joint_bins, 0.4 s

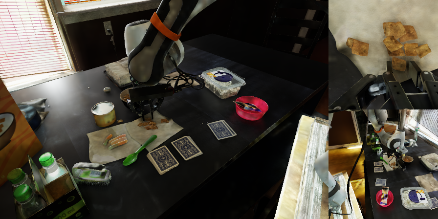R joints 12 38 -5 -113 4 150 45, 607 74 19, 0 0 -100, 63 77 0, 31. Camera 209 495 486, 48 -64 -60, -82 -58 -3

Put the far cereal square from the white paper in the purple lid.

128 128 128 128 128 128 128 86
